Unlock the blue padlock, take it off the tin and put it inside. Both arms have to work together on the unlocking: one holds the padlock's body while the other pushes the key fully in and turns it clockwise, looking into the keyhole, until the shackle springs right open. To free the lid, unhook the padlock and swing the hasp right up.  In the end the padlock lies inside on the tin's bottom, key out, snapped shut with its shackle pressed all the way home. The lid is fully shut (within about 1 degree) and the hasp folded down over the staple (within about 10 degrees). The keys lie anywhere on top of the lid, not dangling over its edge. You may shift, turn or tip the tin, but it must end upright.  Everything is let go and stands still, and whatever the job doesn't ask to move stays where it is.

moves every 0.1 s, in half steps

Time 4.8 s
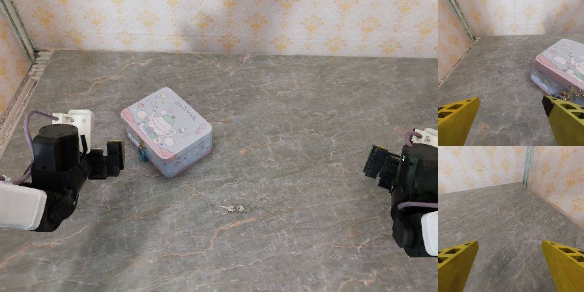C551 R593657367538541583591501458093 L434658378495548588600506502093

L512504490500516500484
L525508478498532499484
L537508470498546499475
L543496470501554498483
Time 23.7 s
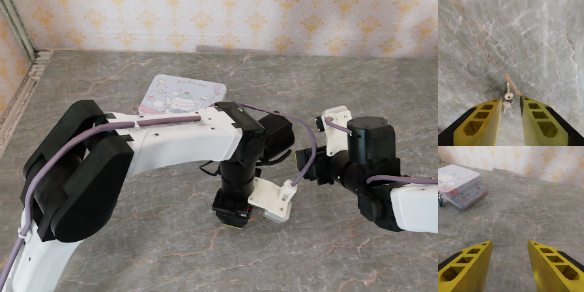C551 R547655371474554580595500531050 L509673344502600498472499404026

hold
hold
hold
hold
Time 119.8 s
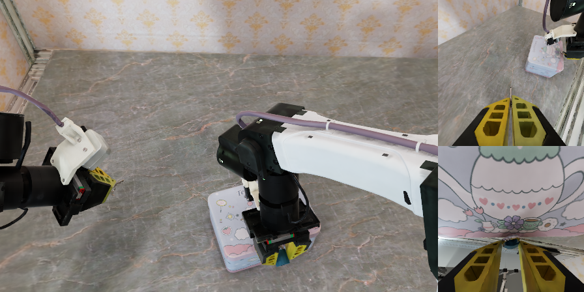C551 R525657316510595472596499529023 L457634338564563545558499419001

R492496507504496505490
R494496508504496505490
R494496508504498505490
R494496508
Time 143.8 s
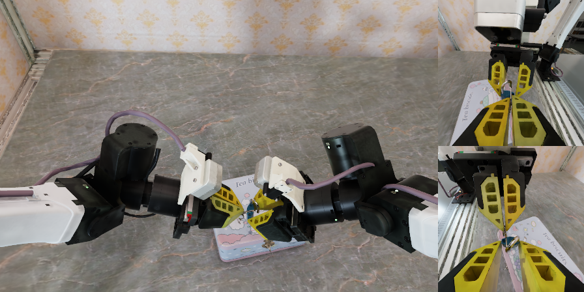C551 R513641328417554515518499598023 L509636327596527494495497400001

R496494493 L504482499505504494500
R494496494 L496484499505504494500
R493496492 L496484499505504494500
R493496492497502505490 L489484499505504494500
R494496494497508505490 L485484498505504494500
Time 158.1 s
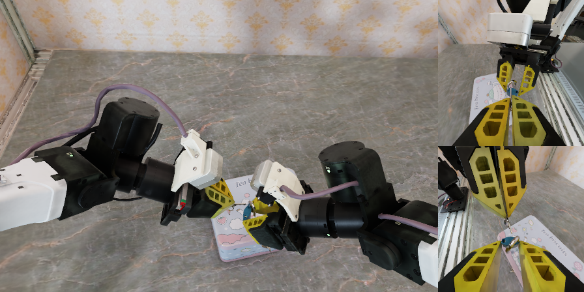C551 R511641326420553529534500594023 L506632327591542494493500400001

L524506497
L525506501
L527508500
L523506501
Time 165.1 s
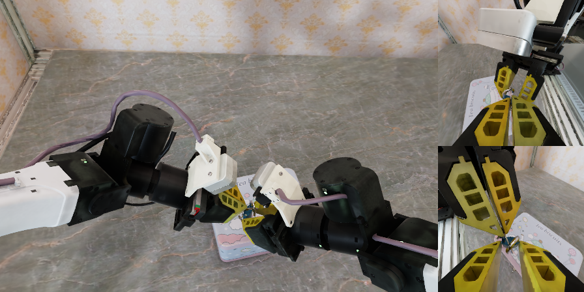C551 R512641327426553542549500587023 L510633326590542495495499400001

R498496494500462500490 L497498482
R496494493500458500490 L498496480
R497494490500456500490 L498496480
R497494490501456502490 L500496479497506497500
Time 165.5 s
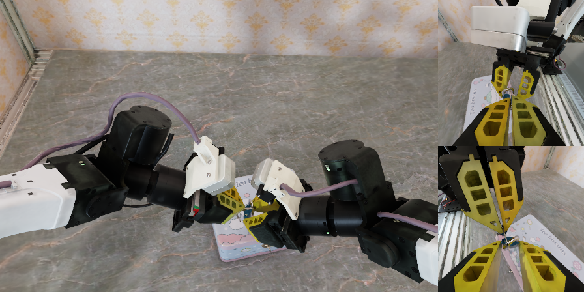C551 R511641327420553528533500595023 L509633326590543497496500400001

R501494489501456502490 L502496480497506497500
R502494491501458502490 L503494482497506497500
R502494493500458500490 L502494485499506496500
R505496494500460500490 L502494487499506498500
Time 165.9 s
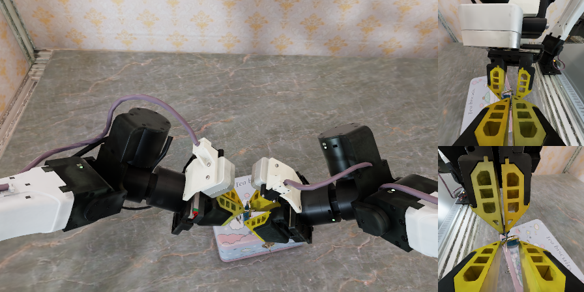C551 R511641327416553510512500599023 L509633325590543496496500400001

R507496496500460500490 L501496489499506498500
R510498497501472502490 L501498489498506499500
R508498498499484502490 L502498491
R508498498498494501490 L502498491
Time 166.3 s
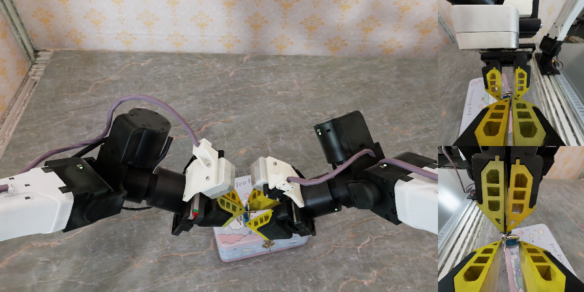C551 R511641326415552499498499600023 L509633325591542495495499400000

R507498502 L500500494
R508498506
R508500506
R506500506
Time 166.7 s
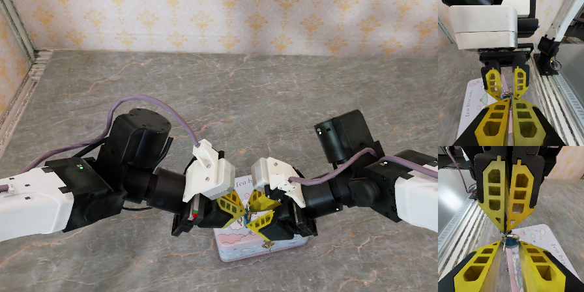C551 R511640325415552497497500600023 L510633324591542494494499400000

R504500507
R502500508
R502500508
R502500508
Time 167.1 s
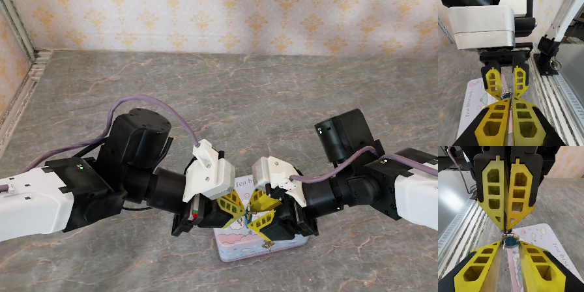C551 R512640325415552496497502600023 L510633324591542494494499400000

R502500508
R500500508
R500500508
R500500508
R500500508 L499502504
R500500508 L498502509
R502500508 L500502513
R502500506 L501502516
R501500504 L503502518
L504502520
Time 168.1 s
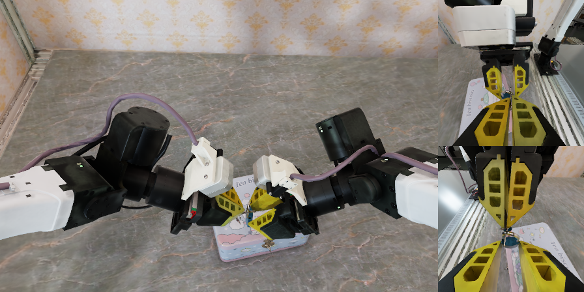C551 R512641326415553497498502600023 L509633325591541493494498400000

L504500520
L503500518
L503500516
L503500516
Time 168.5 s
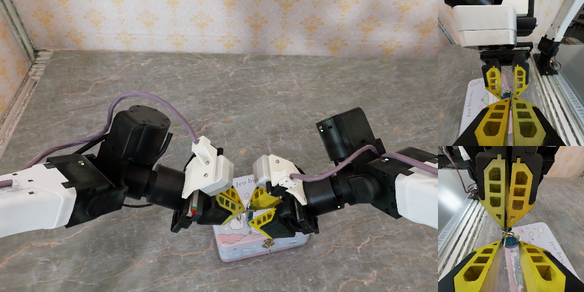C551 R512641326415553498498501600023 L509633325591541493493498400000

L503500516
L503500516
R499498496 L502500514
R498498494 L502500512
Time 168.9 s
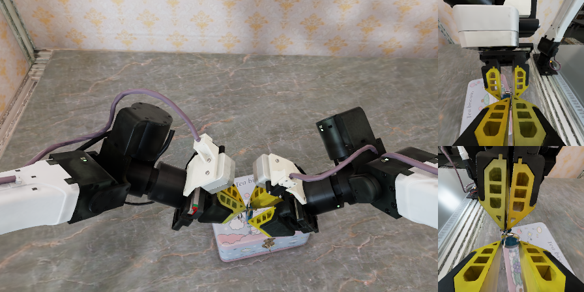C551 R512641327415553499499500600023 L510633326591541492492498400000

R498500494 L501500510
R498500494 L500500508
R498500492 L500500508
R498500492 L500500508
R498500492 L500500508
R498500492 L500502506
R498500492 L500502506
R498500494 L500502506
R498500494 L500502506
R500500494 L499502504
R500500494 L499502504
R500500494 L499502504
R500500494 L499502504
R501500496 L499502504
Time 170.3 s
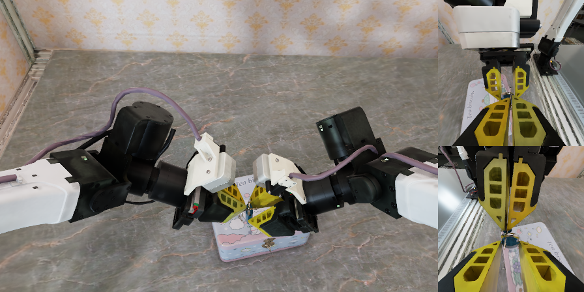C551 R512641327415553499499500600023 L510633326591541492492498400001

R501500496
R501500496
R498500494
R500500494
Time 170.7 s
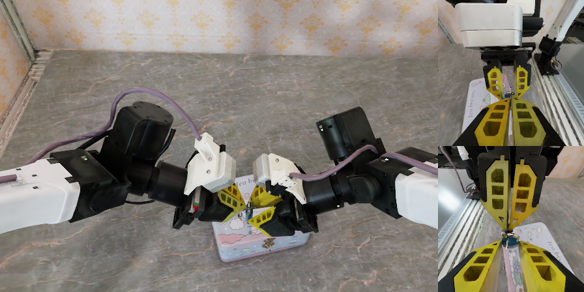C551 R512640327415553499499500600023 L510633327591542493493498400000

R501500496
L499500502
L495500506
L491500505
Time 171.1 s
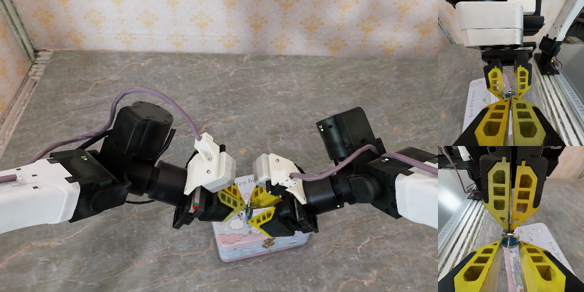C551 R512640327415552498498500600023 L510633327591542493493499400001

L485500505
L480500502
L474500497
L460500493
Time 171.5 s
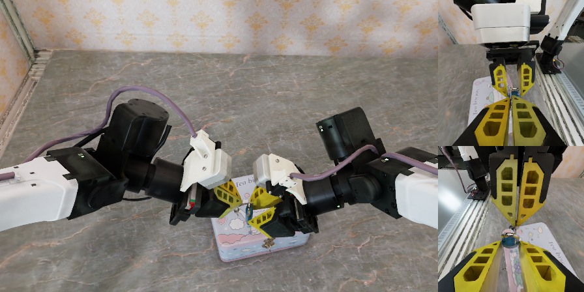C551 R512640327415552498498501600023 L508633328591542494493500400001

L446498493496500501500
L426496497497490503500
L413500495494484506500
R503502497493508492490 L405510489489478512500
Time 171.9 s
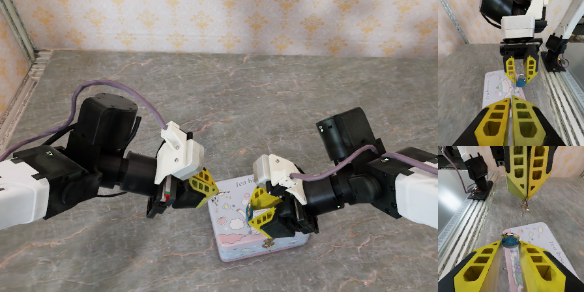C551 R512641326415553498498501600023 L498630332591541503502503400001

R505504494486518481490 L403518492484470515500
R506504498488520483490 L431524485484478515500
R508506500486526475490 L430530490482474518500
R512508505483532472490 L422536497481468518500
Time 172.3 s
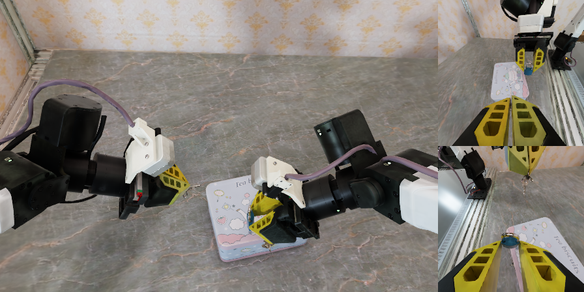C551 R513641324419559499505508600023 L487629334588545515516502401001

R511508509486528475490 L432534496484472515500
R510504514486530473490 L427532495484470515500
R511502515484534469490 L422532497482466516500
R508498514489528476490 L434532497481472514500
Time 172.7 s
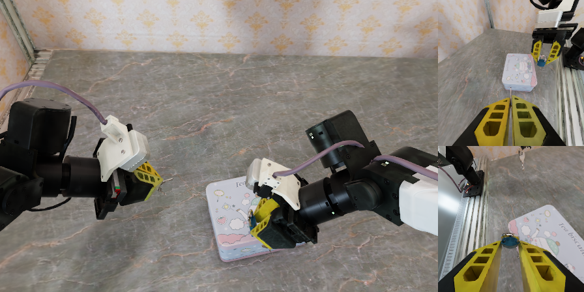C551 R514643323427568502517517597023 L476630337581550529533502406001

R512500511487532472490 L429530494482470516500
R514502510484536469490 L424534496482466516500
R510498512491530476490 L436526494485472513500
R513498515490532474490 L434524495485470513500
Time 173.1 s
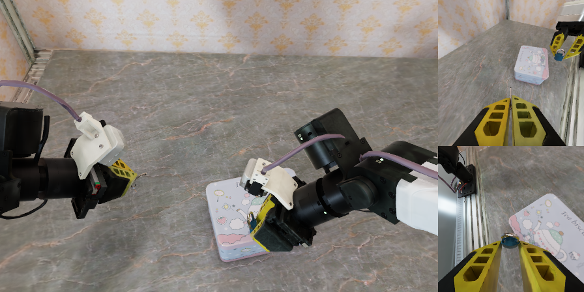C551 R514643321435576503530522593023 L466631340573556540548501412001

R517504514487534471490 L429526494483470513500
R513500515490528474490 L438524494485472513500
R512504513487532472490 L463516488490484507500
R516514510483536465490 L487510483493496504500
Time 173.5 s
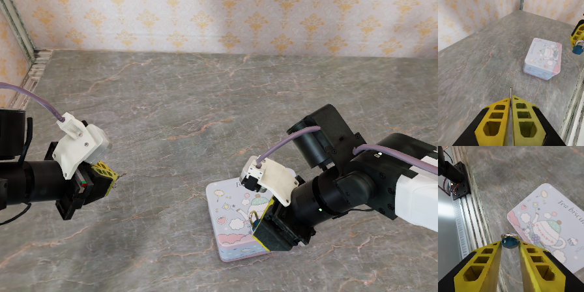C551 R516642321444582504543525587023 L458633341564560547558501419001

R516518510480540460490 L495508483492498502500
R518518511479542458490 L497508484494500502500
R522520512478544456490 L497506484494500502500
R524524509478544456490 L498506486
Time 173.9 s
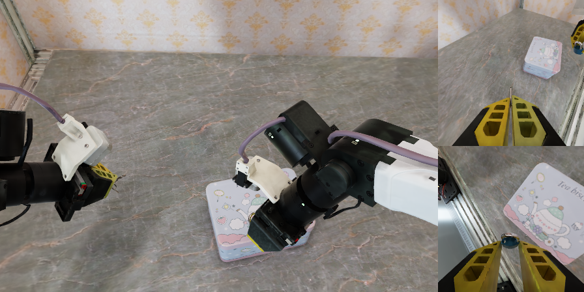C551 R516644320458591501560527576023 L458634340564561546559500419001

R524524509478542456490 L498504488
R524526509478542456490 L500504492
R524524509478542454490 L498502494
R525524507478542454490
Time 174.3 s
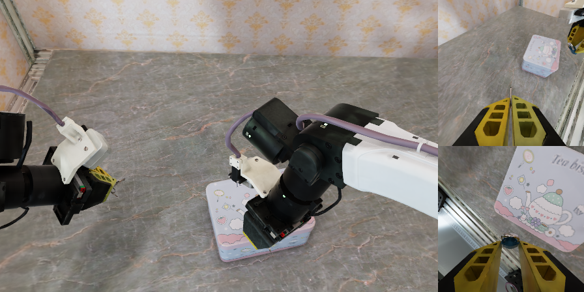C551 R517646320473596495576525561023 L458634339564563545558499419001

R526524505478542454490
R530522501479540452490
R529522500479540452490
R529522500477538451490
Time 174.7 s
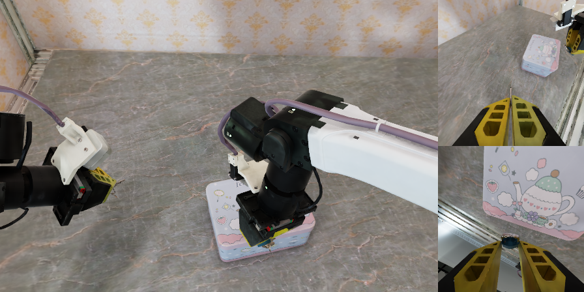C551 R517648320486598486588519543023 L458634339564563545558499419001

R530524497477538451490
R532524496477536451490
R534524494483528457490
R532524495490518466490
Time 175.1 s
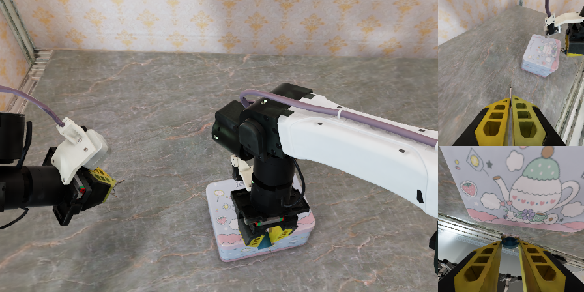C551 R518651320497597476596510527023 L457634339563563545558499419001

R530524497493512471490
R527526498494510473490
R527528500494508475490
R525524501497504476490
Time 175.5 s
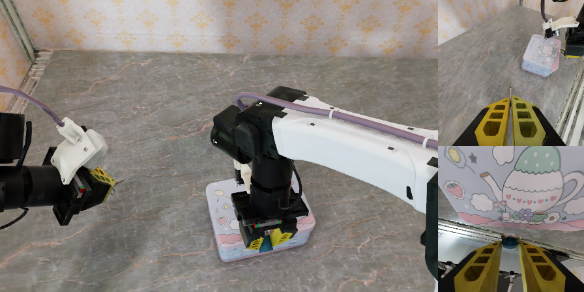C551 R518653320499597474597507523023 L457634339563563545558499419001

R525518501497502478490
R525516501498502480490
R525516501498500480490
R525516501498500480490
